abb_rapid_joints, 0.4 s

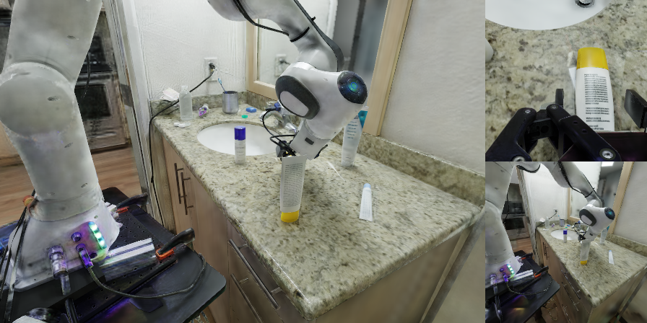R joints -12 27 -23 -118 65 119 43, 549 -194 41, 36 58 -73, 84 -55 -2, 65. Camera -92 -594 388, 65 62 -44, 69 -72 0
MoveAbsJ [-12.5,26.8,-22.8,-117.6,64.7,118.8,43.2], vmax, fine, tool0;
g_MoveTo 65.3;

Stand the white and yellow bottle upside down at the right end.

MoveAbsJ [-12.0,29.6,-21.7,-117.0,66.9,121.6,41.8], vmax, fine, tool0;
g_MoveTo 66.1;
